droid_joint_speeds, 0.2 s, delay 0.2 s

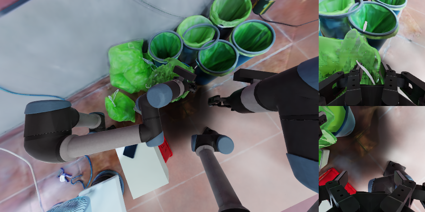R joints -232 -121 93 -62 -90 14, 221 -332 488, 0 0 -100, -20 -98 0, 85. L joints -208 -70 80 -140 -70 -37, 370 -221 408, 47 -53 -71, -61 -78 18, 34. Camera 164 -107 895, 14 11 -98, 1 -99 -11

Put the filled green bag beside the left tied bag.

[0.00, 0.00, 0.00, 0.00, 0.00, 0.00, 0.00, 0.21, -0.17, -0.14, 0.20, -0.62, 0.64, 1.00]
